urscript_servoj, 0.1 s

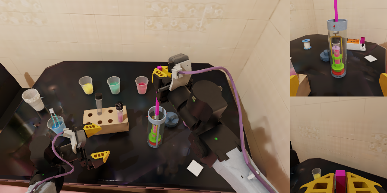R joints 31 65 65 4 0 0, 334 -47 431, 85 52 8, 52 -85 0, 10. L joints 14 51 9 37 75 4, 224 139 192, 47 -88 -2, -88 -47 0, 93. Camera -61 -31 788, 64 4 -77, 7 -100 0
servoj([0.5390, 1.1282, 1.1298, 0.0760, -0.0052, 0.0021]) # right
rq_move(228) # right
servoj([0.2373, 0.8817, 0.1608, 0.6506, 1.3176, 0.0700]) # left
rq_move(0) # left

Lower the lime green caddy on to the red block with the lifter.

servoj([0.5377, 1.1296, 1.1014, 0.0809, -0.0069, -0.0033]) # right
rq_move(255) # right
